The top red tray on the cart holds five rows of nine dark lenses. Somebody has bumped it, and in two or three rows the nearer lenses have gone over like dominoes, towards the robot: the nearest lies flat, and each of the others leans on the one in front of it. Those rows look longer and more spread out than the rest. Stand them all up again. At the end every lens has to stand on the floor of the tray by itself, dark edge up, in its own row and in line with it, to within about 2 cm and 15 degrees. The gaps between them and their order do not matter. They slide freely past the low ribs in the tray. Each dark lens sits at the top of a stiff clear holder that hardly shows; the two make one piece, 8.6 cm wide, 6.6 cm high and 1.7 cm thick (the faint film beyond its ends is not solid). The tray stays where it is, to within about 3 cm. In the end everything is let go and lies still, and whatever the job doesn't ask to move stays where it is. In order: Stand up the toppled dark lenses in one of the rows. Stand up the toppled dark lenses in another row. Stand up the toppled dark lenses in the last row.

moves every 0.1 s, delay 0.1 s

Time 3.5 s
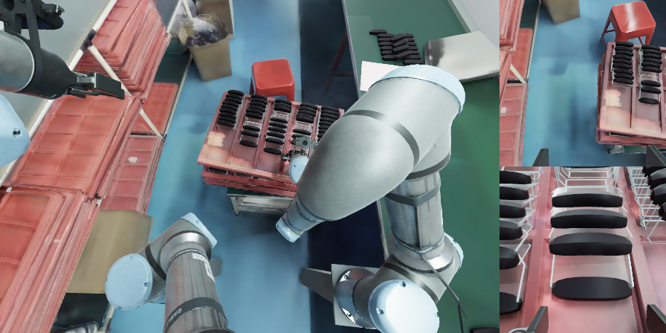C566 R544713355516581556596500474087 L416588334504588548600501491087

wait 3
R500503504508500498500
R500506508515501496500
R501508512521501494500
R501509513525502493500
R502508514527502492500
R502507514529502492500
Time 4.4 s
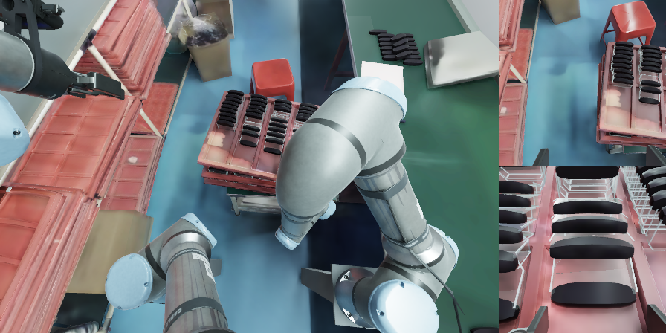C566 R544716358520569570596499473087 L416588334504588548600501491087

R503505515522502494500
R504503515515501496500
R505502516508501498500
R505501517504500499500
R506500516
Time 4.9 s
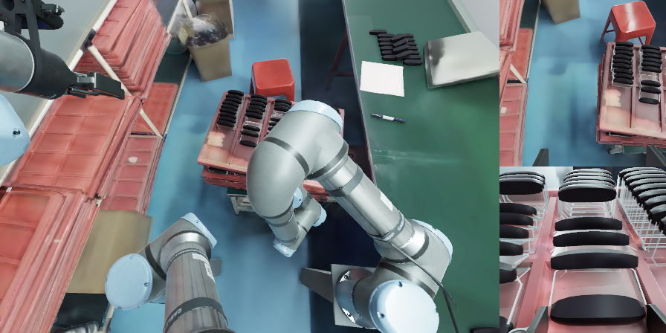C566 R545717362524554581596500471087 L416588334504588548600501491087

R505500516
R504500512501500500474
R503500509500500500474
R502497508495500502474
R502495508490500503490
